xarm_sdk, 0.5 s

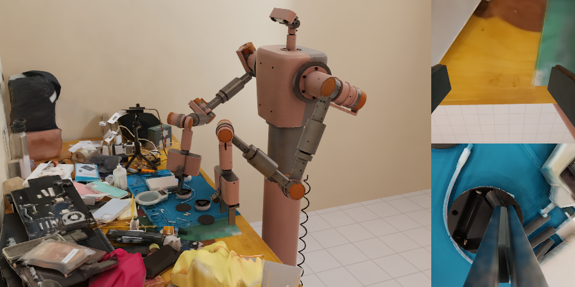R 490 -11 46, 15 -3 -99, 78 -62 13, 0. L 442 414 125, -3 1 -100, -4 -100 -1, 78. Camera 947 1674 881, -32 -88 -34, -94 34 0
right.set_servo_cartesian([490.5, -11.2, 45.9, 172.5, -4.0, 52.0])
right.set_gripper_position(0)
left.set_servo_cartesian([442.1, 414.3, 125.1, -179.5, 2.0, -2.1])
left.set_gripper_position(850)

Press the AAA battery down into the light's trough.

right.set_servo_cartesian([495.7, -11.5, 43.8, 168.4, -1.0, 83.9])
left.set_servo_cartesian([443.1, 416.3, 126.5, -179.6, 1.9, -2.2])
